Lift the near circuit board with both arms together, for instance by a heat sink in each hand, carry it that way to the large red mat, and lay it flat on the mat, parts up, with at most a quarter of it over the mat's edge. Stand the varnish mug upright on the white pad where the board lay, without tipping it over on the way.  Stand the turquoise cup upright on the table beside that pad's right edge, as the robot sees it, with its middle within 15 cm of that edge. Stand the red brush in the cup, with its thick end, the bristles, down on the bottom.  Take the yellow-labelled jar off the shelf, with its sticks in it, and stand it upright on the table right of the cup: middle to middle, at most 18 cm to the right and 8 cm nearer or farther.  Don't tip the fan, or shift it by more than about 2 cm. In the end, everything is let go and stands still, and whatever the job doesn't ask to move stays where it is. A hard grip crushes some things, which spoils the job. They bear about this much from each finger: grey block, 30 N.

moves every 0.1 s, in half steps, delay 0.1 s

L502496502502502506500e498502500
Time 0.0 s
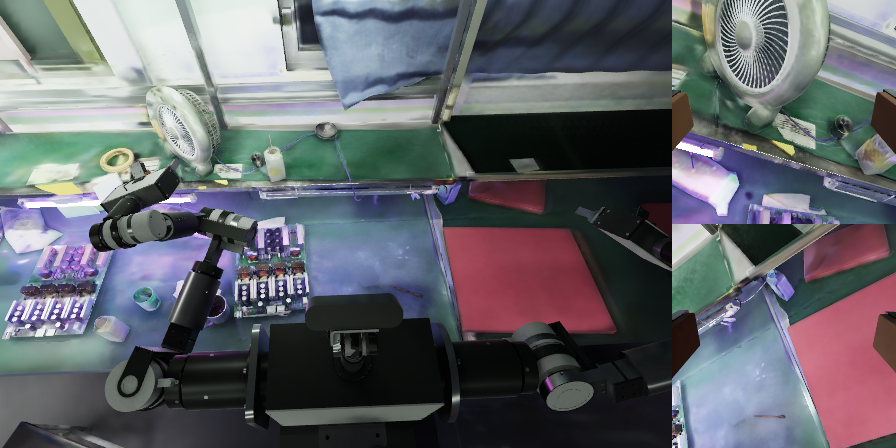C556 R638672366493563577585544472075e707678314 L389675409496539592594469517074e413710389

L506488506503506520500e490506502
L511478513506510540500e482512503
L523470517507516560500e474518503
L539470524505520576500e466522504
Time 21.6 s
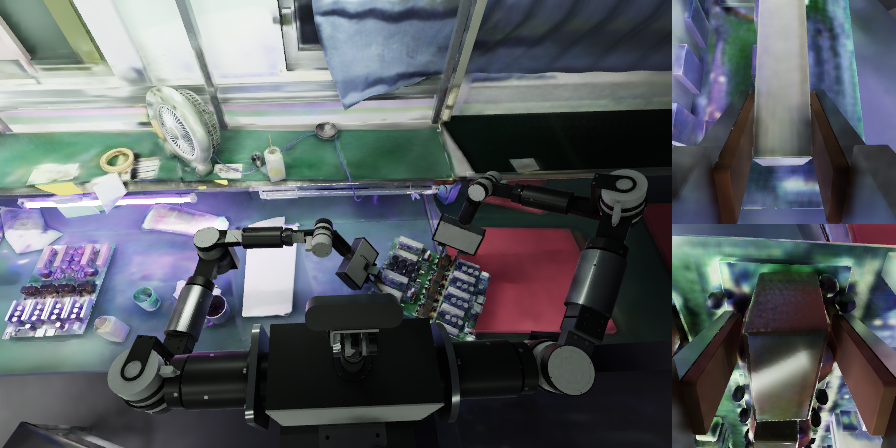C556 R589786398487595473590500457037e665681379 L535784374562572469456498410019e405733387

R520500511502492500490 L526500493494490494490
R522502509502494500490 L526500493496492494490
R516502507 L518500493496494496490
R514500507500496498490 L518500493496492496490
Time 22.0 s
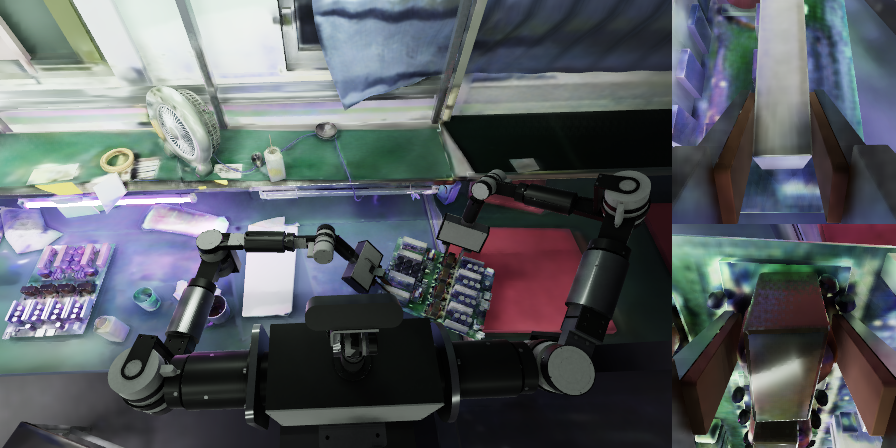C556 R593786400489596474593501463037e666681378 L540784372567568471461498408019e406736387

R518502509500494498490 L524502495496492494490
R520504509500494500490 L526504495496492494490
R522504507500494500490 L526504493496492494490
R520504507500494500490 L526502493496492494490
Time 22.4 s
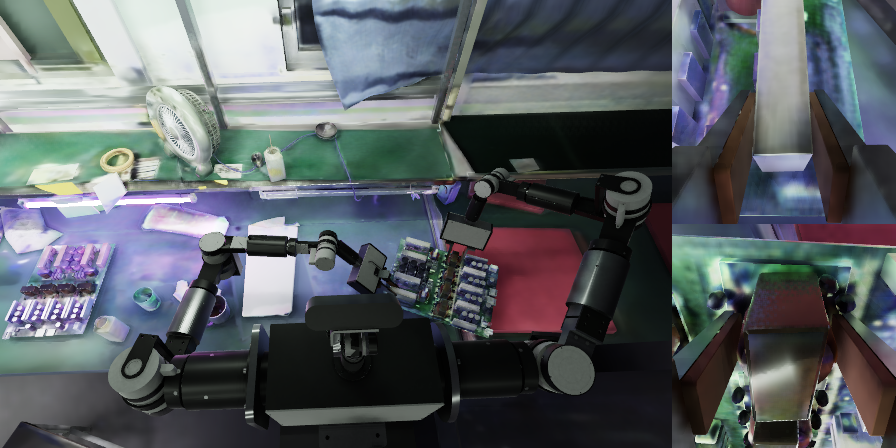C556 R597786402490596473595501468037e667681377 L546784371572564473466499406019e408738386

R520504509500494500490 L526502493494492494490
R518502507500496500490 L522502495494492494490
R518502507500496500490 L522502495496494494490
R520504507500496498490 L524504495496494494490
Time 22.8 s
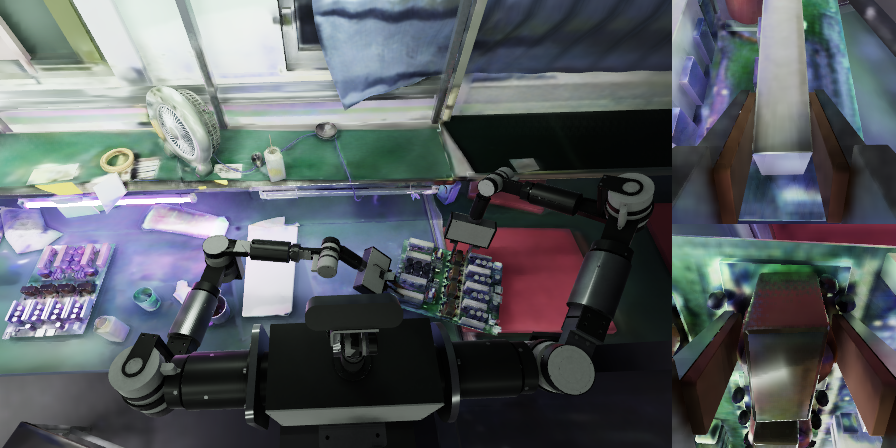C556 R601787403491596473596501472037e669682377 L551784370577559476471498404019e410741385

R520504505500494498490 L526504495496492494490
R522504505500494500490 L526502493496492494490
R522504507500496500490 L526502495496494492490
R520504507500496500490 L526504495496494492490
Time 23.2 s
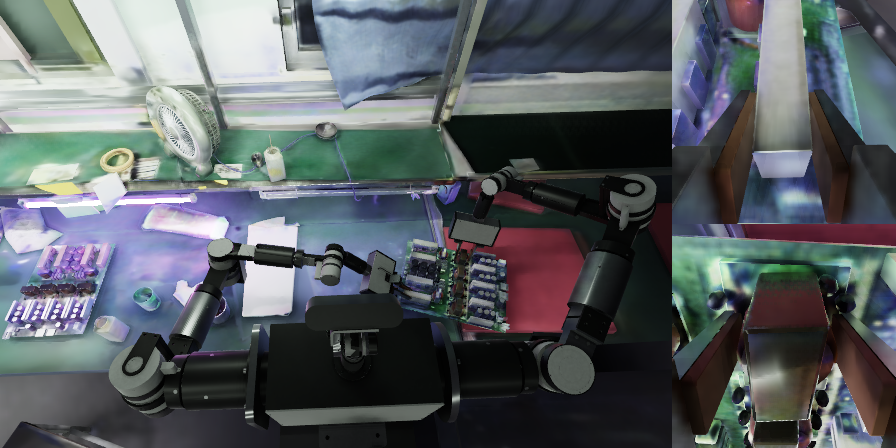C556 R605788404493596473597500477037e670683376 L557785369581554479476498403019e412743384

R522504507500494500490 L526504495496492494490e514506497
R514502503 L518502497496496496490e510498498
R514502503 L516502497496496496490
R522504505500496500490 L524502497498494494490
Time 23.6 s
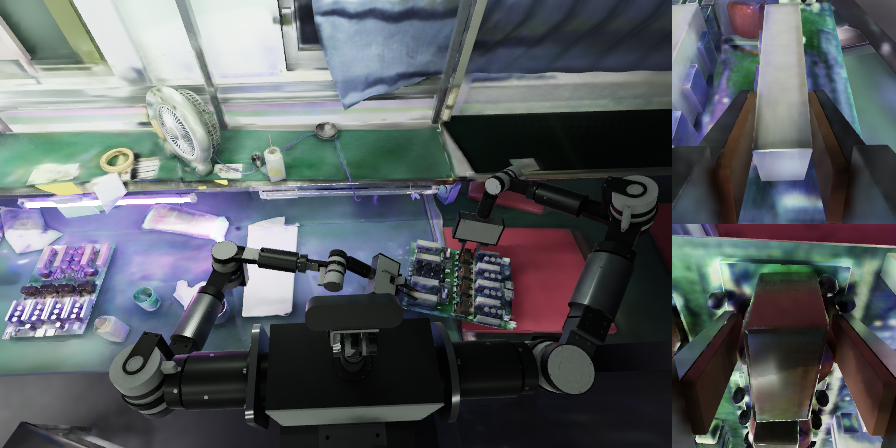C556 R609788405494596472598501480037e672684375 L562786369585550481479498402019e415746383

R522504503 L526504495496496494490
R522504503500496500490 L526504495496496492490
R524504505 L526502497496494492490
R522504503500496500490 L526504495496496494490
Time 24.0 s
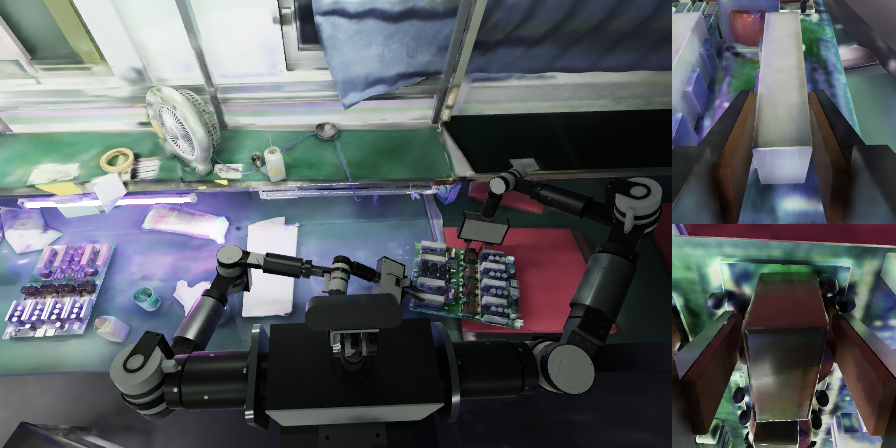C556 R614789406494596472599501483037e674684374 L568786368588545483482498402019e418750381

R522502503 L528504495496496492490
R520502505500496498490 L524502497498494494490
R522504501 L522504497498496494490
R524506499 L526504495496498492490
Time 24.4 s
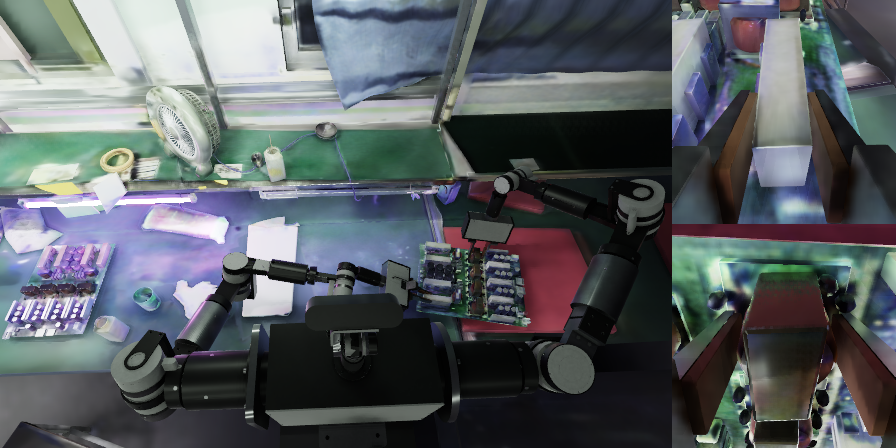C556 R618790407496596472599500486037e675685373 L574787367591540486485499401019e421755378

R526506501 L526504497496498492490
R526506501500498500490 L526504497496498492490
R524506499 L526506495498498494490
R524506499 L526506495498498494490
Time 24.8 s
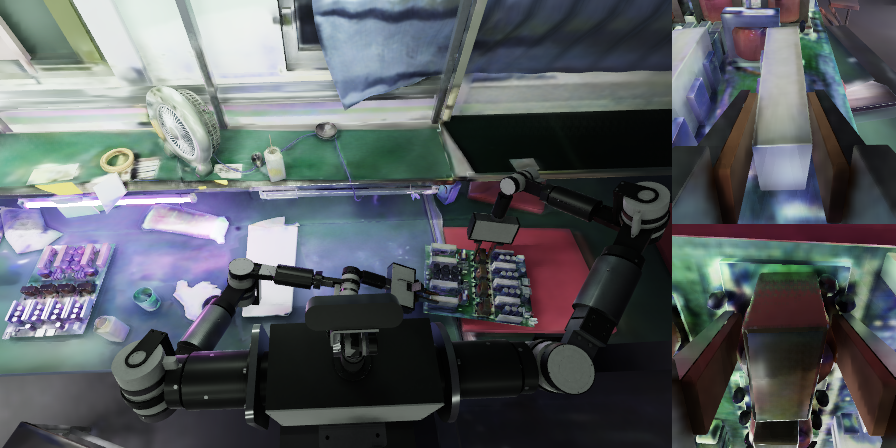C556 R624791407496596472599500487037e678686371 L580788367593534486486498401019e425758375

R526506501500498500490 L526504497496498492490
R524504501 L524504497496498494490
R524504499 L524506497498498494490
R526506497 L526506495498498494490
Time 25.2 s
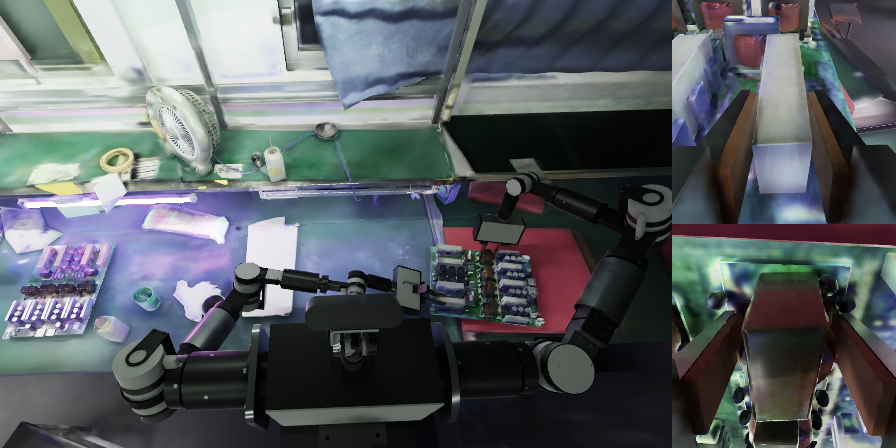C556 R629792407496596472599500488037e680686369 L585789366595529487487498401019e430760373

R526508497 L526506495498500496490
R526508497 L526506497498500496490e532460507
R528506497 L524508497498500496490
R528506497 L524506497498500496490
